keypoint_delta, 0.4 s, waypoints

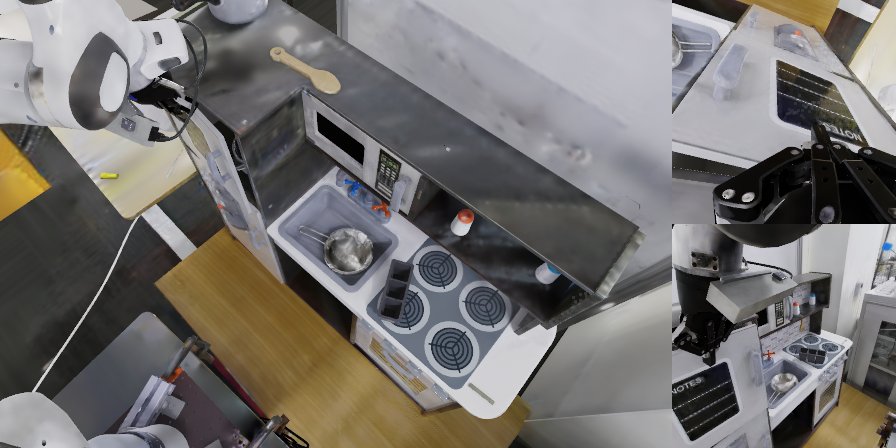R -287 619 537, 8 95 29, -91 -5 42, 0. Camera 952, 0 89 45, 100 0 0

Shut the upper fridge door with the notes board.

R519497481513494513505494518
